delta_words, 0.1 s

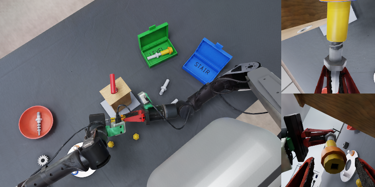R -53 793 129, -98 -12 -15, -17 90 39, 48. L -154 776 114, -14 86 49, 6 50 -87, 14. Camera 919, 0 96 28, 100 0 0

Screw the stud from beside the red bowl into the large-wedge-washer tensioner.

R up 2 near 2 tipaway 21 cw 4 tipleft 3 open 1 L right 5 up 1 away 2 tipaway 0 close 14
